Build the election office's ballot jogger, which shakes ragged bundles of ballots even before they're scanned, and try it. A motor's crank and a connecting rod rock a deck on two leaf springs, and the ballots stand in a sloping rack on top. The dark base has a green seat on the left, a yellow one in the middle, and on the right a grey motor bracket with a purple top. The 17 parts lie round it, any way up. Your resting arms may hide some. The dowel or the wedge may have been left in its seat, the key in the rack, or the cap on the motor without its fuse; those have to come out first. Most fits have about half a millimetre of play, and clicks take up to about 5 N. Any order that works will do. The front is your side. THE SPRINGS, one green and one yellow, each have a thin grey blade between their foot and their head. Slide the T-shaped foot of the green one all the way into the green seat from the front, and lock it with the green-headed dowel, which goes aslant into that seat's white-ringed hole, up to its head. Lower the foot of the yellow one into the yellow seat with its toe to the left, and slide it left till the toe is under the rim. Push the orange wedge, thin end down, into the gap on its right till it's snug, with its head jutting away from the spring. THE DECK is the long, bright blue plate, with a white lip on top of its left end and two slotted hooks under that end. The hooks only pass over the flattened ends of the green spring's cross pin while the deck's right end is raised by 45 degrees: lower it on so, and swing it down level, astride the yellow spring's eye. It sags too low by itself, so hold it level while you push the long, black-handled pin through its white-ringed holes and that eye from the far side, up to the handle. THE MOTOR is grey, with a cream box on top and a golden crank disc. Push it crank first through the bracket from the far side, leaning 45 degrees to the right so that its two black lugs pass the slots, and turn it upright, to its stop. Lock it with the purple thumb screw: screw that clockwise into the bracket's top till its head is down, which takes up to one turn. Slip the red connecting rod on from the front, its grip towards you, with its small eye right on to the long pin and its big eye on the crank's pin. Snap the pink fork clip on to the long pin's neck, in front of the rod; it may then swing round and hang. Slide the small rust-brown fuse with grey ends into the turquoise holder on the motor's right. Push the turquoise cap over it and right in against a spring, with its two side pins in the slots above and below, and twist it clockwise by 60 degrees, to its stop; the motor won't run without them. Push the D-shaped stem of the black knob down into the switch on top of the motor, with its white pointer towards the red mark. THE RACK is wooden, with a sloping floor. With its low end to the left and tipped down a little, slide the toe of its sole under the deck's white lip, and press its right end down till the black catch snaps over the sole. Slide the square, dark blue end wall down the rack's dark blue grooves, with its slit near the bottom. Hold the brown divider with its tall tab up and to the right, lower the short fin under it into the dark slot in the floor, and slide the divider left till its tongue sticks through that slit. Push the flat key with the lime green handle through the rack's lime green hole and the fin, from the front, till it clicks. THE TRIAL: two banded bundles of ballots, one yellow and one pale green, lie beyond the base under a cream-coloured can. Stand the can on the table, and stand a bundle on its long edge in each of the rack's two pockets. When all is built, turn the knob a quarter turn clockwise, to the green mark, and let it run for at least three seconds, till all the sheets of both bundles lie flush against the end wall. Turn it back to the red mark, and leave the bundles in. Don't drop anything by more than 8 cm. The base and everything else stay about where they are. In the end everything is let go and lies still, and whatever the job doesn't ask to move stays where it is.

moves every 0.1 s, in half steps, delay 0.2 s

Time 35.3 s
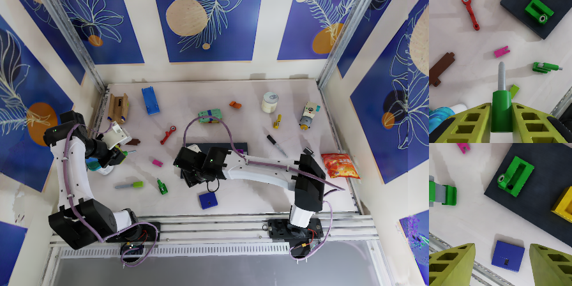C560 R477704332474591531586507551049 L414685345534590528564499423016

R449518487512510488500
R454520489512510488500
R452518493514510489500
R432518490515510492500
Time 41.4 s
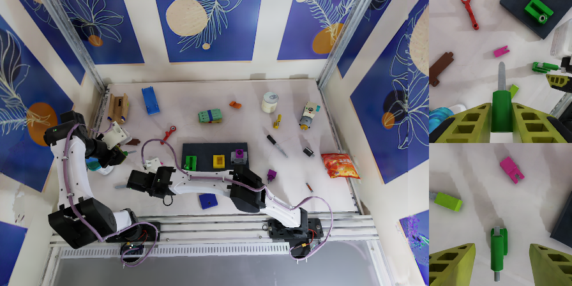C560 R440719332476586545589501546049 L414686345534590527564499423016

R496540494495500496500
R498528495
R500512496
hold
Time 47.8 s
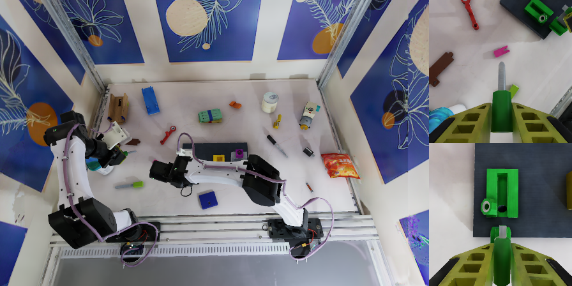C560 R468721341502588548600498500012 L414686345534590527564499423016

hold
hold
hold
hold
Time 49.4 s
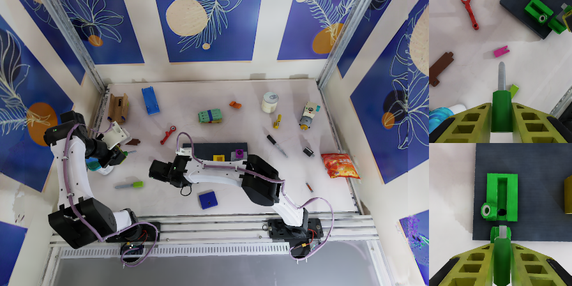C560 R468721342503587549600496501012 L414686345534590527564499423016

hold
R499502502
R498504504
R497506505
R499506506
R499504506
R497502505
R496502503
R496502503
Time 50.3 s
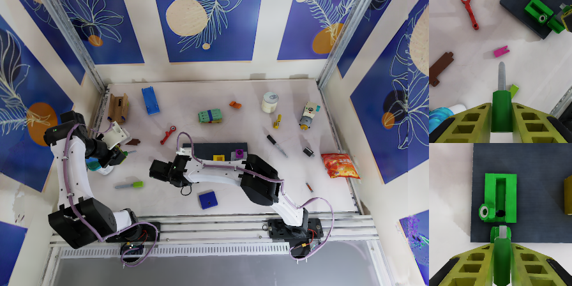C560 R469721343504587549600495501012 L414686345534590527564499423016

R495502502
R496502503
R497502501
R496502500
R496502500
hold
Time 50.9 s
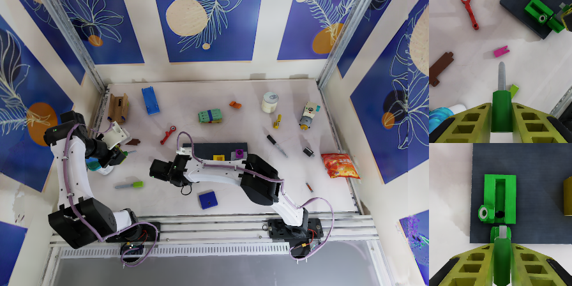C560 R469721343504587549600495501012 L414686345534590527564499423016

hold
hold
R499502502
R501504503
R500504504
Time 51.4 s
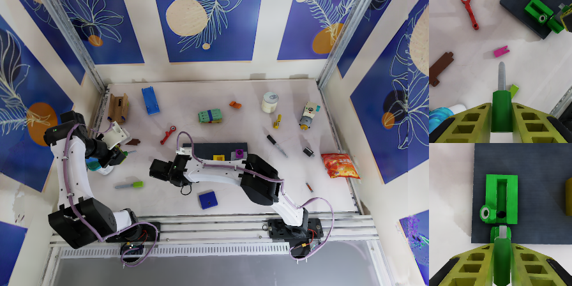C560 R468721343503587549600496501012 L414686345534590527564499423016

R502502505
R500502504
R500502504
R500502504
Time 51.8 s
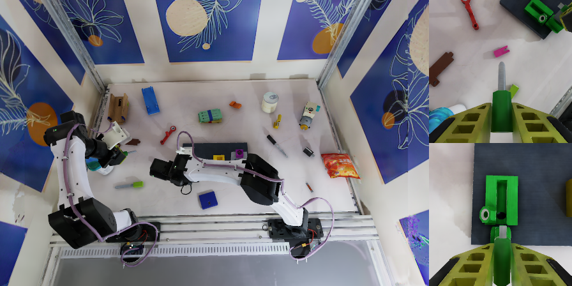C560 R468722344503587549600496501012 L414686345534590527564499423016

R500502504
R499502506
R499502506
R498502508
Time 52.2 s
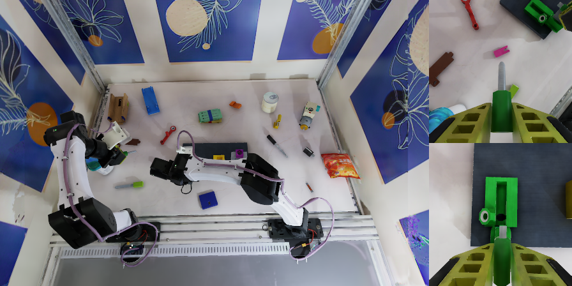C560 R468722344503587549600496501012 L414686345534590527564499423016

R498500510
R498500510
R497498512
R498498510
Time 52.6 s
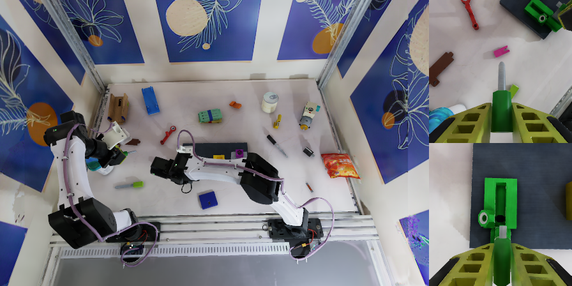C560 R469722345503587548600496501012 L414686345534590527564499423016

R498498510
R498498508
R498498508
R498498508
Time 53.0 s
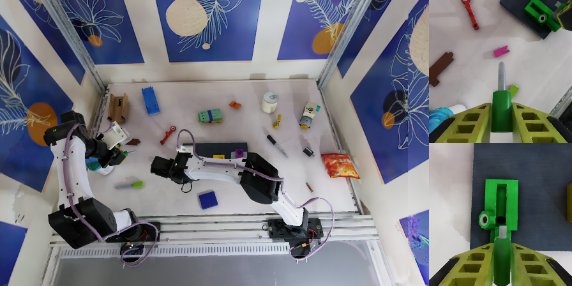C560 R468722345503587548600496502012 L414686345534590527564499423016

R498498508
R498498508
R499498506
R498496504
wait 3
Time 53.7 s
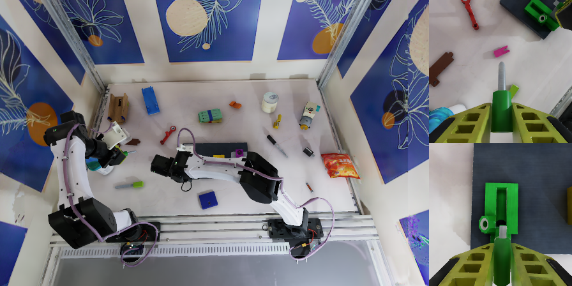C560 R468722347503587549600496501012 L414686345534590527564499423016

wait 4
R498496504504500502490
R499496506
R500494513505502503490
R501494516506502501490
R501494521506502501490
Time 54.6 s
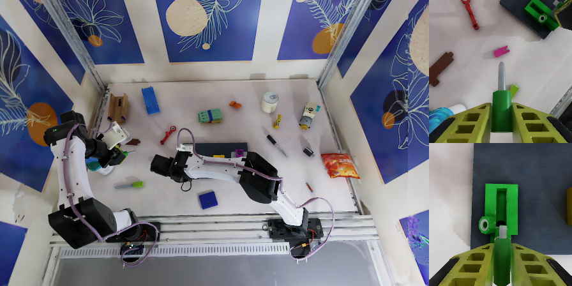C560 R468722347503587549600496501012 L414686345534590527564499423016

R501492525506502501490
R502492528505500503490
R501492531
R501492536505502503490
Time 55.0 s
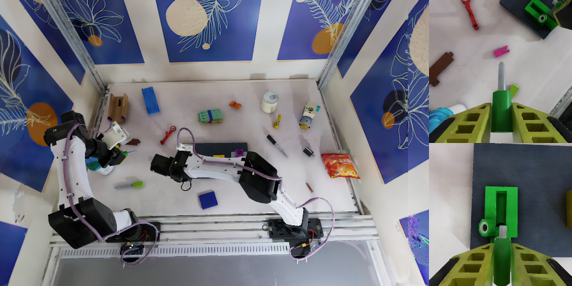C560 R468722348504587550600495501012 L414686345534590527564499423016

R502492538505502503490
R501492536505502503490
R502492534
R501492536505502503490
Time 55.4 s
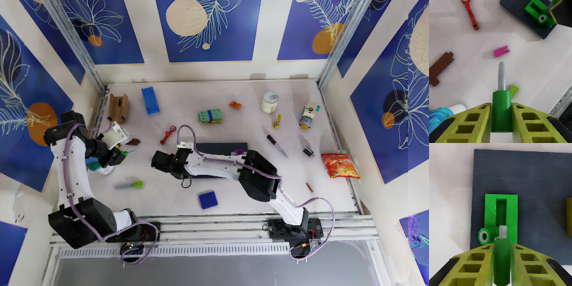C560 R468722351503587550600495502012 L414686345534590527564499423016

R502492538505502503490
R502492538505502503490
R501492536505502503490
R501492529505504503490
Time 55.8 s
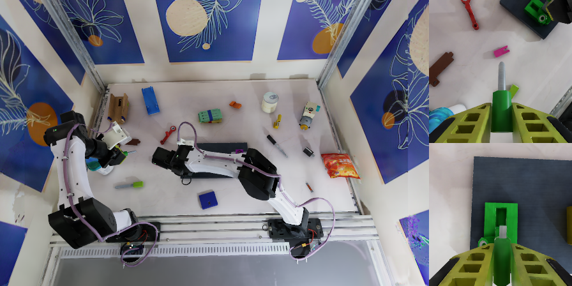C560 R468722354503587550600495502012 L414686345534590527564499423016

R501492529505504503490
R501492529505504503490
R501492529505504503490
R502492528505504503490
